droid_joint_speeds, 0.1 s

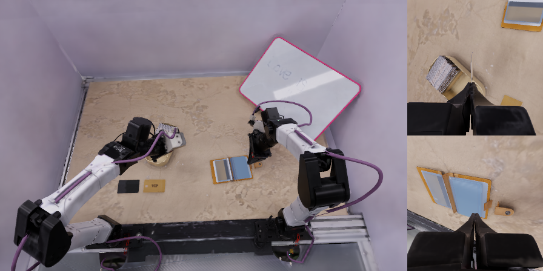R joints 6 95 58 -45 -22 5, 262 -211 50, 7 38 -92, 7 -92 -37, 0. L joints -30 75 53 -24 20 41, 286 98 146, 38 -62 -68, -92 -29 -26, 0. Camera -86 -27 938, 47 0 -88, -4 -100 -2

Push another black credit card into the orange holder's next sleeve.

[0.00, 0.00, 0.00, 0.00, 0.00, 0.00, 1.00, -0.10, 0.09, -0.03, 0.22, 0.04, -0.80, 1.00]
